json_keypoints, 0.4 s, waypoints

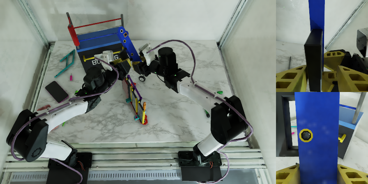R 397 -12 256, 60 73 -32, 77 -63 1, 38. L 366 40 294, 79 -62 1, -52 -65 55, 34. Camera -170 -5 946, 50 -1 -87, -1 -100 1
{"right": {"points": [324.8, -100.2, 294.4, 374.5, 6.0, 255.7, 419.5, -30.8, 256.3]}, "left": {"points": [271.5, 114.2, 292.9, 351.5, 22.2, 309.1, 379.9, 57.7, 279.4]}}

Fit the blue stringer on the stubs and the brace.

{"right": {"points": [324.9, -100.2, 294.3, 389.3, -6.1, 255.7, 404.8, -18.7, 255.9]}, "left": {"points": [287.7, 103.8, 289.9, 369.6, 13.0, 303.4, 396.7, 49.3, 273.6]}}
